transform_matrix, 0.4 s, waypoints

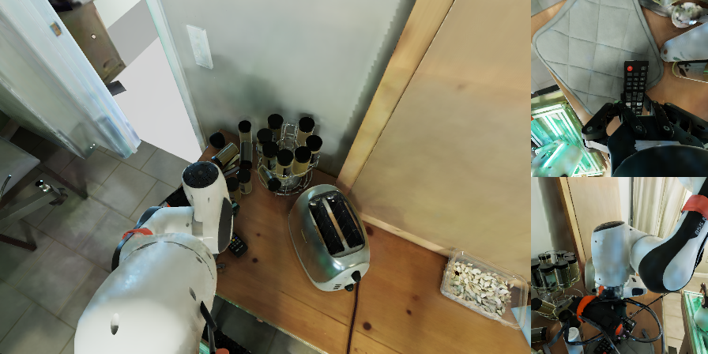R 367 260 26, 0 0 -100, 96 -26 0, 44. Camera 197 7 853, 41 25 -88, 51 -86 0
matrix: 0.265 0.964 0.005 0.367 0.964 -0.265 0.004 0.260 0.005 0.003 -1.000 0.026; gripper: 0.044

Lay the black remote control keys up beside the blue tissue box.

matrix: 0.260 0.966 0.000 0.365 0.966 -0.260 0.004 0.258 0.004 -0.001 -1.000 0.052; gripper: 0.005
